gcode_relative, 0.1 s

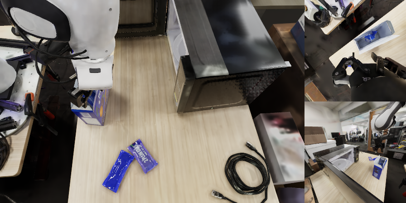R 396 -166 207, -27 -3 -96, 56 81 -18, 68. Camera 555 -446 705, 3 45 -89, 100 -6 0

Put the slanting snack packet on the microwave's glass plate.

G91 G1 X3.3 Y-9.9 Z-1.6 A-1.8 B-1.2 C-3.3 S68.1
